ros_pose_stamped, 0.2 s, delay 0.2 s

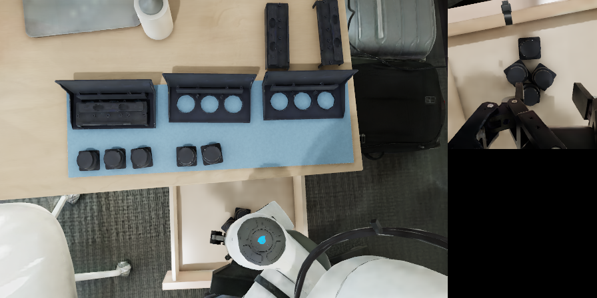R 360 166 -83, -17 5 -98, 37 93 -1, 57. Camera 525 199 793, 6 -6 -100, -24 -97 4
pose: {position: {x: 0.3603, y: 0.1663, z: -0.0826}, orientation: {x: -0.189, y: -0.978, z: -0.009, w: 0.087}}
gripper: {position: 0.0573}

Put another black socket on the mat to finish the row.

pose: {position: {x: 0.3254, y: 0.1680, z: -0.1369}, orientation: {x: -0.082, y: -0.993, z: -0.009, w: 0.088}}
gripper: {position: 0.0572}
